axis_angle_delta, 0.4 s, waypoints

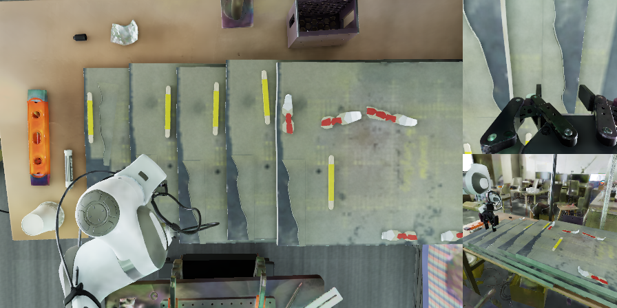R 477 202 76, -1 -1 -100, -2 100 -1, 60. Camera 614 9 1046, -6 -1 -100, 2 -100 1

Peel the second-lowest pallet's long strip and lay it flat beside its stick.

position: -1.8 -0.6 -2.4; rotation: 0.91 -0.17 0.37 0.9; gripper: 6.0
